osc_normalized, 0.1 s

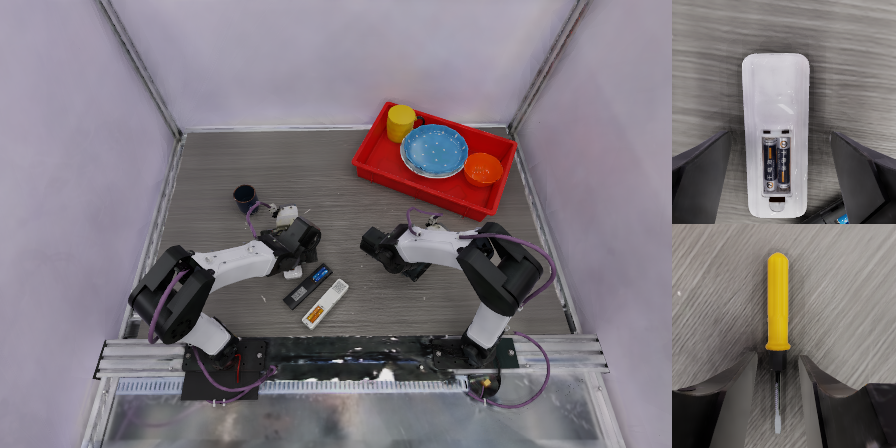R 240 -191 19, 43 -56 -71, -79 -62 1, 35. L 269 154 22, 62 11 -78, 15 -99 -2, 80. Camera -166 16 953, 49 1 -87, -1 -100 -2

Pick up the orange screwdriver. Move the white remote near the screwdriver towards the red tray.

[0.000, 0.000, 0.000, 0.000, 0.000, 0.000, 0.20, 0.000, 0.000, 0.000, 0.000, 0.000, 0.000, -0.80]
